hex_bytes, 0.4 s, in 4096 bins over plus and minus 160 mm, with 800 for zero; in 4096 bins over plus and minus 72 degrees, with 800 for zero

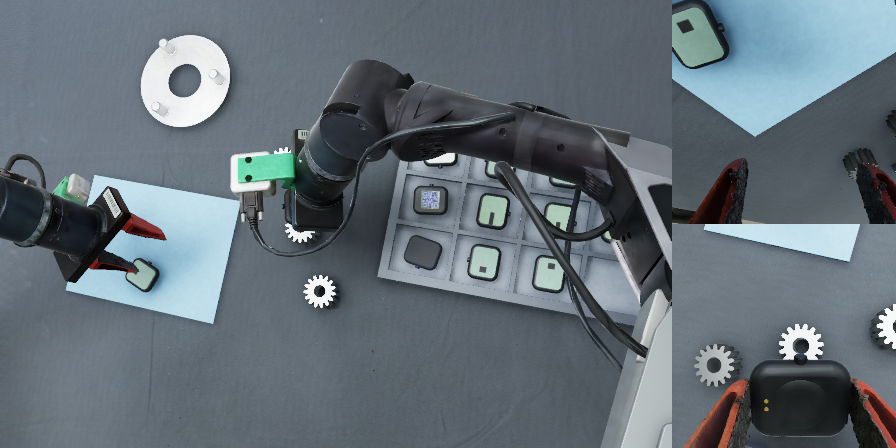R -190 721 139, -48 86 -16, -8 14 99, 43. L -396 736 91, 34 93 -14, 72 -17 67, 53. Camera 852, -21 97 15, 98 21 0

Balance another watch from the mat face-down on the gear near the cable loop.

7F07F691972561388BAE79265E38AC8AD9D76566AC
